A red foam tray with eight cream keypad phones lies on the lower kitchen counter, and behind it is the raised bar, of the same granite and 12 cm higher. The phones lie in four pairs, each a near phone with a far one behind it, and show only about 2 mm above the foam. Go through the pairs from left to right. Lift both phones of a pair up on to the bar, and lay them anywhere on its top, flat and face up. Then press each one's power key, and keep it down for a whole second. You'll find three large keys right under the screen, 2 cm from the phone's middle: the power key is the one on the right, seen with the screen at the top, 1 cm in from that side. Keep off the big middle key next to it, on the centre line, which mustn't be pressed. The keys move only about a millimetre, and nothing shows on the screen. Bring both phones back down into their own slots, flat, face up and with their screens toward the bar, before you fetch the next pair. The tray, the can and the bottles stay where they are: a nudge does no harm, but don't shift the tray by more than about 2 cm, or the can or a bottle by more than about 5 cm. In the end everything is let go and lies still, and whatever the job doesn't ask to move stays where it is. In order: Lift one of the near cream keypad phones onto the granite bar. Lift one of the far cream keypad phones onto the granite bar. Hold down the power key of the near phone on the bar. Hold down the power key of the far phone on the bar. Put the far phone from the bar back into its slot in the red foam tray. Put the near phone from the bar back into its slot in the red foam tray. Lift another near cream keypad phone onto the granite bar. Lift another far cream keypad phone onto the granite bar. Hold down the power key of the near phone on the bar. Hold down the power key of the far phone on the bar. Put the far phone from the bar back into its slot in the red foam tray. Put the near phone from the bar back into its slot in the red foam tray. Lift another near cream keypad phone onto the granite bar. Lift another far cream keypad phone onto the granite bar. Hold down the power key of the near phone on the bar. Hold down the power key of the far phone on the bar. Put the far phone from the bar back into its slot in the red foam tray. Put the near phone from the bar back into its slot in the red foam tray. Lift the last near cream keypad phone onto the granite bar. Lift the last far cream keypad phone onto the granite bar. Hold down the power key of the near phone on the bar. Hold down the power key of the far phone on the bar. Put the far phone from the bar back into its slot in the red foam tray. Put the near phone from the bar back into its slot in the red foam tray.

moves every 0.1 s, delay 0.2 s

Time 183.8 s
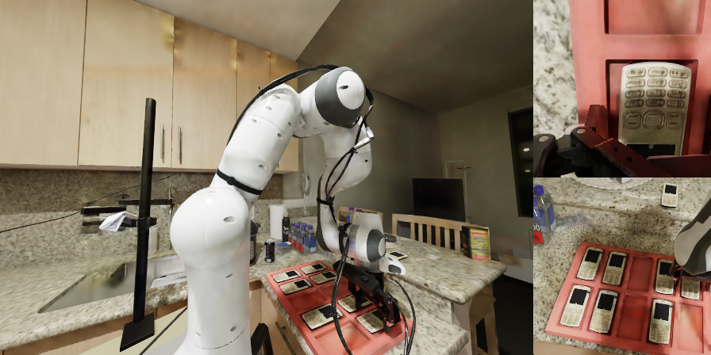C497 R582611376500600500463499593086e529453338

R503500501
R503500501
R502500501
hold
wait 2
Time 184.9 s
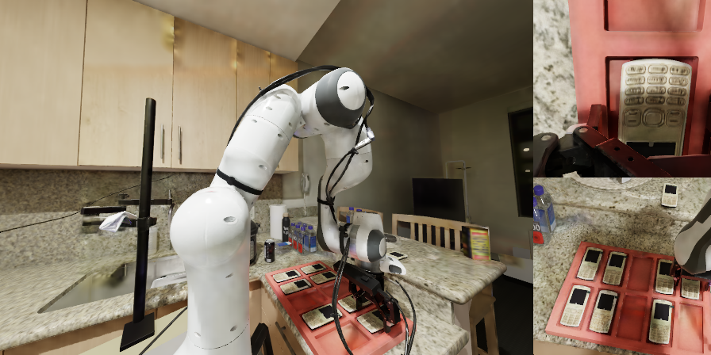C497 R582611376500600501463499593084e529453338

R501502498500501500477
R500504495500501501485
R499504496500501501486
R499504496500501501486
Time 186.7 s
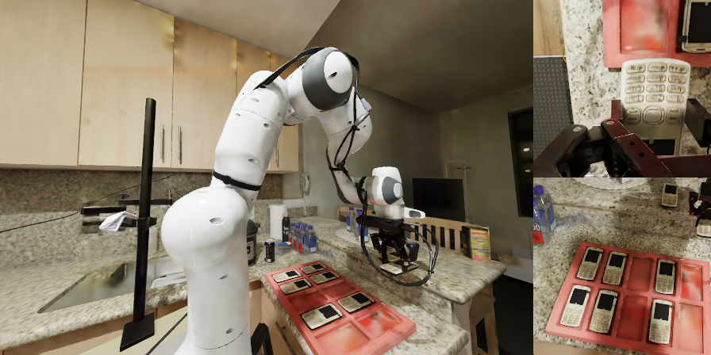C497 R613573386503600500463501593055e523448335

R577507538500495502490
R572508536500496502490
R559511531500496502490
R549512527500496502490
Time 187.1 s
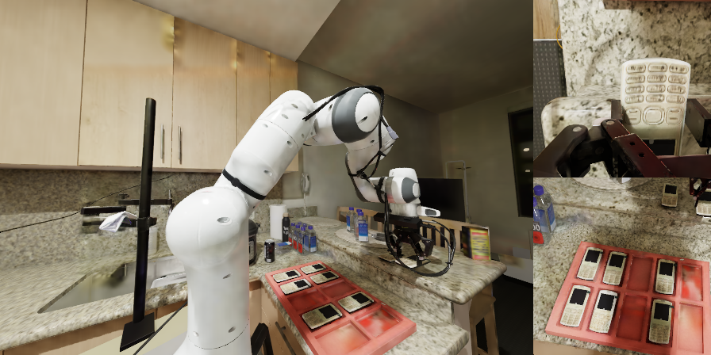C497 R634574395501600501461500592055e537463339

R535514521500496501490
R525515516501496501490
R515512512501497501490
R508509509500497501490
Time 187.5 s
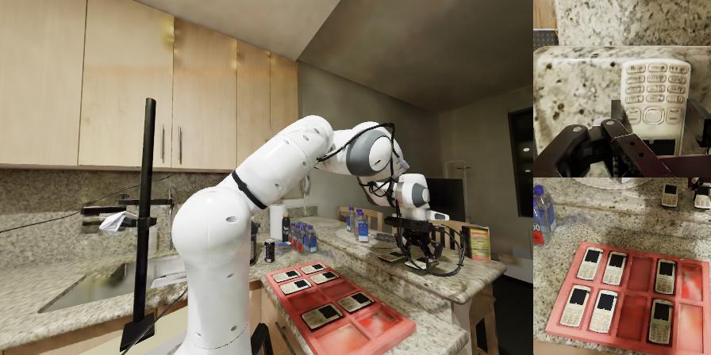C497 R647580401500600500460500592055e546479345

R504503507500497501490
R501500506500496501490
R501501506500496500490
R501502506500497500490
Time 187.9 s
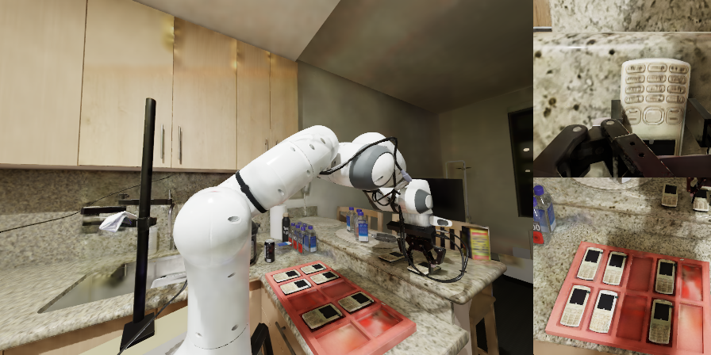C497 R650584402500600501460499592055e549485347

R501502506500497500490
R501502506500497500490
R501502506500497500490
R501502506500497500490
R501502506500497500490
R501502506500497500490
R501502506500497500490
R501502506500497500490
R501501505500497500514
R500500503500497500513
R500490503500497500513
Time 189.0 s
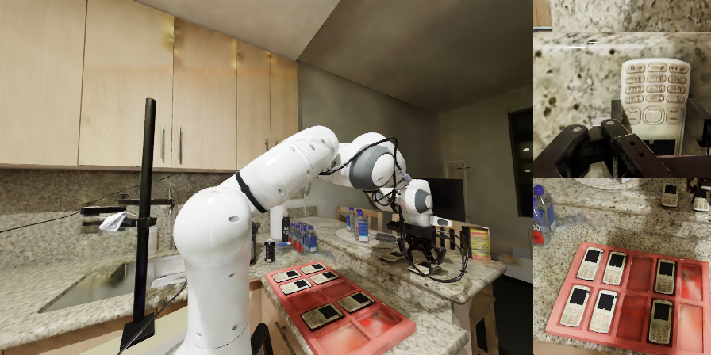C497 R650584402500600501460499592055e549485347

R500479504500497500506
R496468517
R490461529500498500500
R481467543500499501460
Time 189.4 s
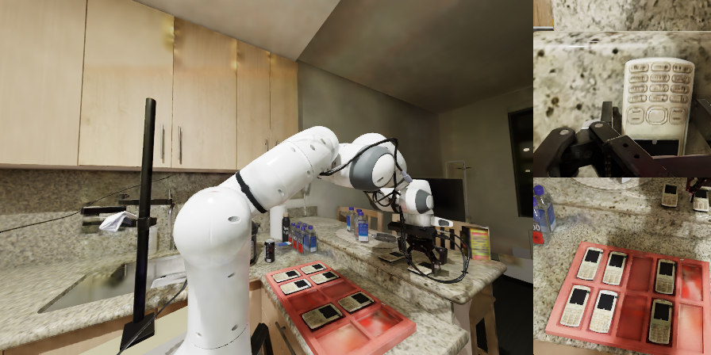C497 R650585401500600500460500592068e549486347

R475476553500501501460
R474488552500501502460
R475498546500501502460
R483504531500501502460
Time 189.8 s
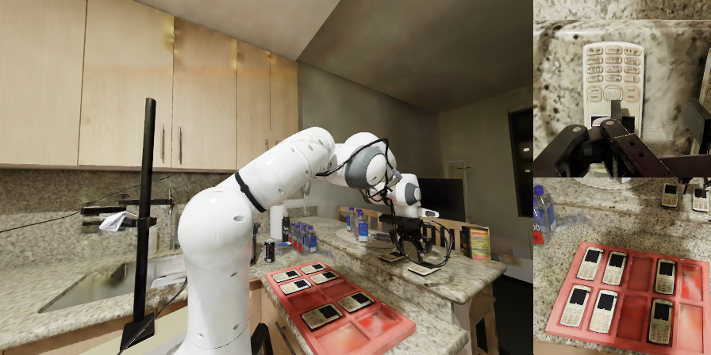C497 R648578412501600501460500592050e547485351

R491509519500500502465
R497509509500500501475
R500507504501500501485
R500502504501500500495
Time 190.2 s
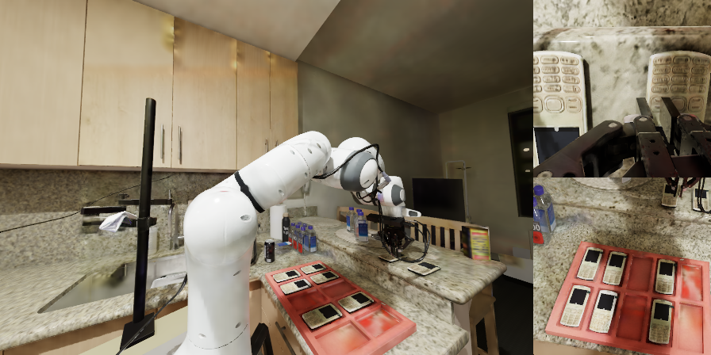C497 R643581421500600500461500592010e546486356

R500497506
R500495506
R500495506
R500495506
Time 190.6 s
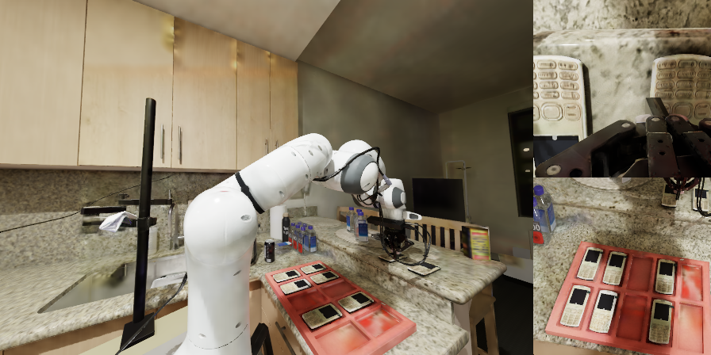C497 R643583421500600500462500592000e546488356

R500496506
R499497505
R498497504
R499497503
R499498502
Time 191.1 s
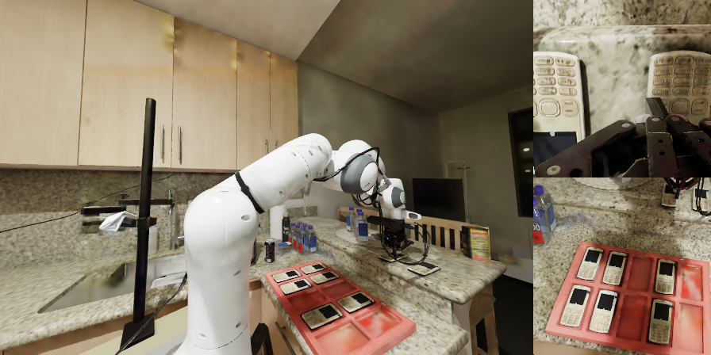C497 R643582422500600500462500592000e546488356

R499498501
hold
hold
hold
